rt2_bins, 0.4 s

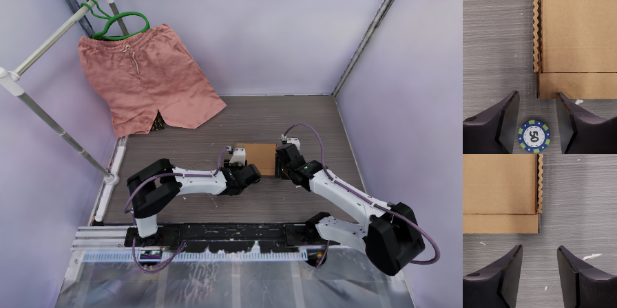R 242 -213 78, 60 -2 -80, -2 -100 1, 35. L 256 -14 39, 77 -1 -64, -3 -100 -3, 40. Camera -116 -7 855, 49 1 -87, -1 -100 -1

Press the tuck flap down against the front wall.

0 128 128 128 128 128 128 153 128 128 128 128 128 128 142
